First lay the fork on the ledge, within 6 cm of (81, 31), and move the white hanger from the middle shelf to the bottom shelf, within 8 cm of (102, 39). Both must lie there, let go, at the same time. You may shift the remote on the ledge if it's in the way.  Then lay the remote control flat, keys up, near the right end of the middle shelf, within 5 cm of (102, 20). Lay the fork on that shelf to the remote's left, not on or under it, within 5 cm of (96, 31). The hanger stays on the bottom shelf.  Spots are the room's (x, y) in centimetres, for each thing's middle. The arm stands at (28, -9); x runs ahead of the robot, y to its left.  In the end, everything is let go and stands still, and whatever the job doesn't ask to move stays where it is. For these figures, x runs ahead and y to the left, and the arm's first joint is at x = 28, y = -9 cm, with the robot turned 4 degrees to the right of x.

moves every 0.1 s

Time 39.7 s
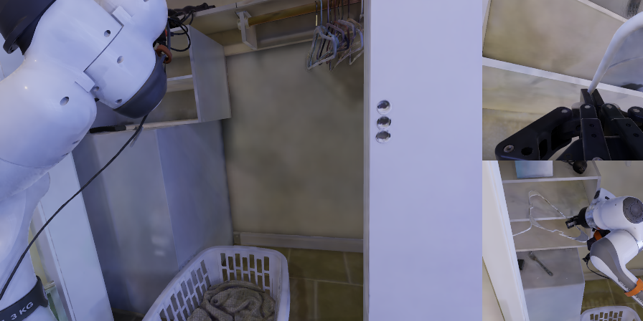C512 R417448492486563576402501481005e446476345

R482502460
R481502458
R478502453
R483502461
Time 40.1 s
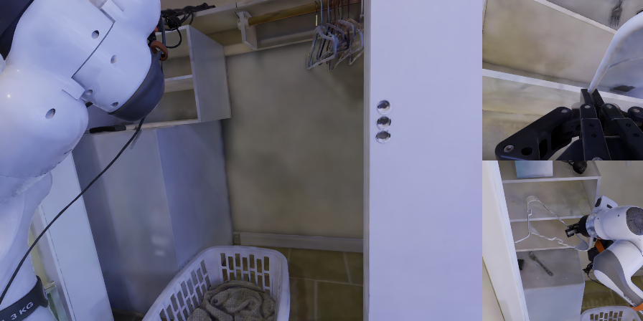C512 R412448481485563576402501480005e447478337

R483502460
R482503458
R479503453
R483502461
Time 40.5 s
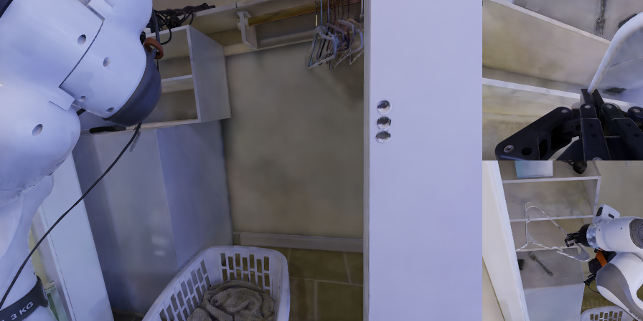C512 R407448471485564576402501480005e447480330

R482506461
R480510460
R476513456
R482511464
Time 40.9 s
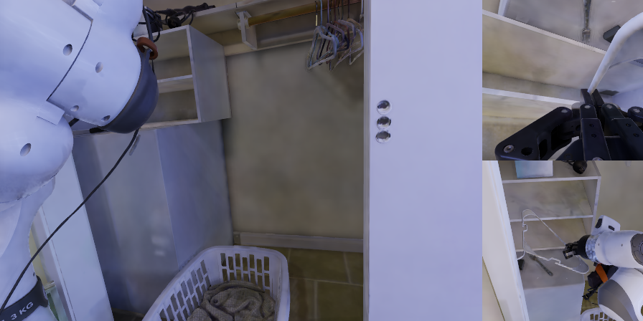C512 R401450461485564576402501480005e447483324

R481519471
R479528477
R474536480
R475540489502502501496
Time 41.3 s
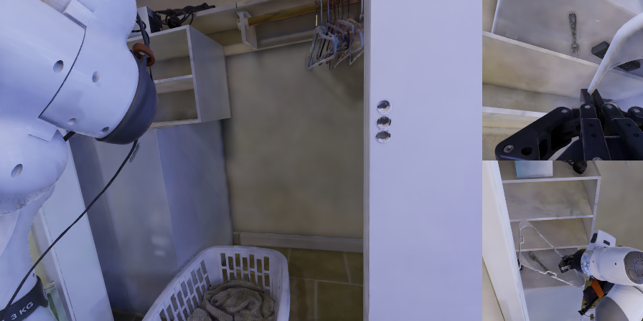C512 R396456456485565574402500480005e448486320

R478540498503503501496
R482540507504504501496
R489528508505504501496
R492526515505505501496
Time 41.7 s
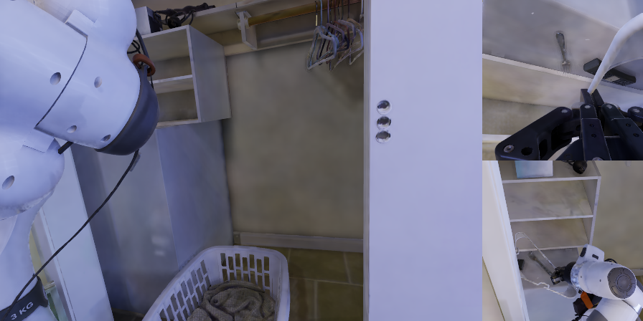C512 R389470457485567573402500480005e449489318

R495526521505506501496
R496529528505508500496e495491500
R499528535505510500496e491480504
R502524541504512499496
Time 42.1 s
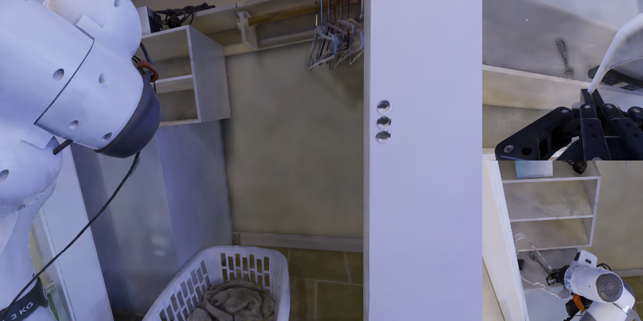C512 R388479464487565575401498485005e449488320

R506520543504514498496
R510514547503515498496
R513508550503516497496
R514503551504515497496
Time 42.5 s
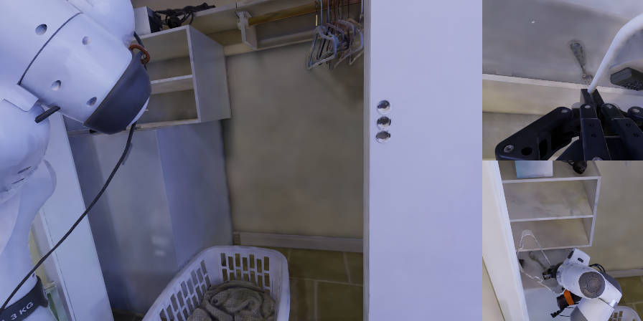C512 R392487475497566575400498498005e445479324

R513500554504515498496
R512499555504515498496
R511498555504515498496
R511497556504515498496
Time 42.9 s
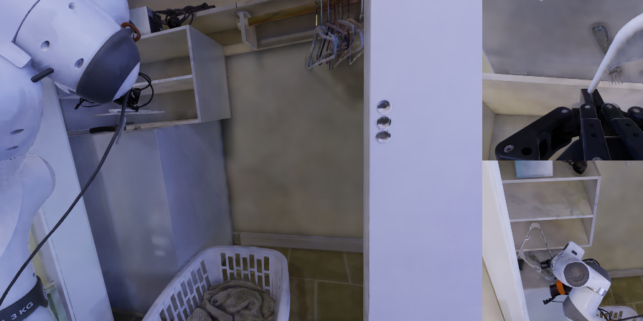C512 R397490488508566574401499512005e439469333

R511497557504515498496
R511496556505514498496
R512496556505514497496
R512496556505514497496
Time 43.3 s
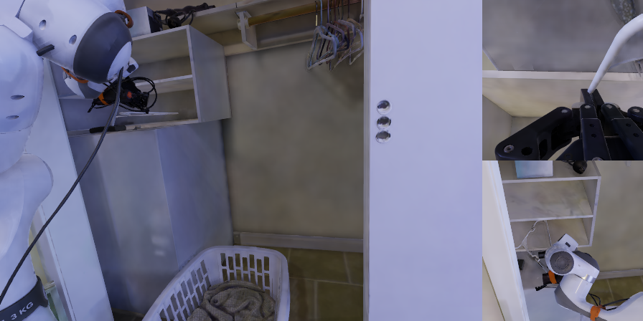C512 R401493502518567572403499526005e432461345

R512496555505514497496
R512496556505515497496
R512495556505515497496
R512494555505514497496
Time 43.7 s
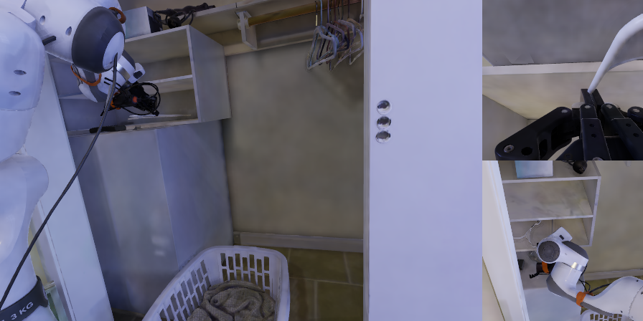C512 R406496514527567569407499537005e425457356

R511495553505514497496
R510496549505513497496
R509497543504511497496
R506496532504509498496
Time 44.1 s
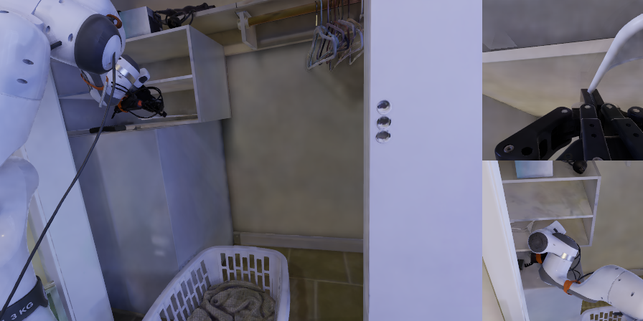C512 R410498528536566566412500548005e417455370

R505500524503506498496
R504505518503505498496
R504508515502504498496
R502509513502503498496
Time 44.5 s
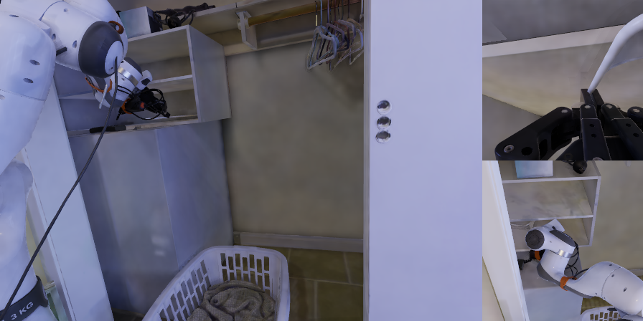C512 R412499533540565565415501552005e415457375

R500509512502502499496
R498509511e512513513
R497510511e514514512
R497511511
